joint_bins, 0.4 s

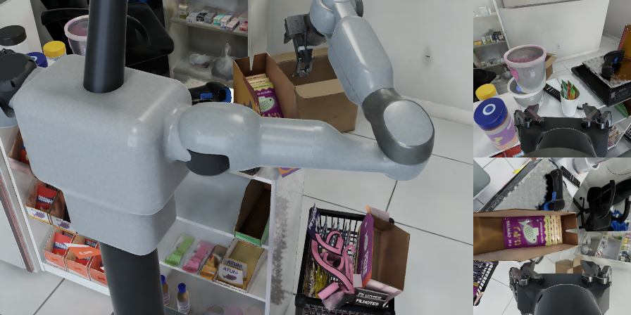R joints 36 17 -50 110 10 1 -66, 522 -187 307, 48 44 -76, 58 50 65, 89. L joints 134 -48 -113 -123 -52 34 49, 302 441 241, 76 -33 -57, -41 -91 -2, 89. Camera -754 -606 1094, 70 31 -64, 41 -91 0

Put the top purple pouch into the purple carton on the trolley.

128 131 127 127 125 129 128 255 128 128 128 128 128 128 128 255
